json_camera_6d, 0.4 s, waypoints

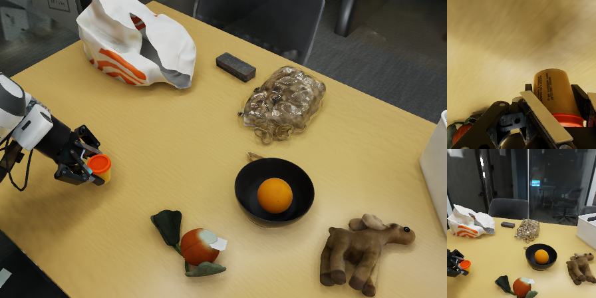R -273 52 855, 57 56 60, 8 -76 64, 46. Camera 735, 1 -66 -75
{"arm": {"position": [-0.273, 0.052, 0.855], "rotation": [-0.820, 0.317, 0.476, 0.076, -0.764, 0.640], "gripper": 0.046}}

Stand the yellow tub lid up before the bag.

{"arm": {"position": [-0.270, 0.063, 0.865], "rotation": [-0.790, 0.354, 0.500, 0.078, -0.751, 0.656], "gripper": 0.006}}
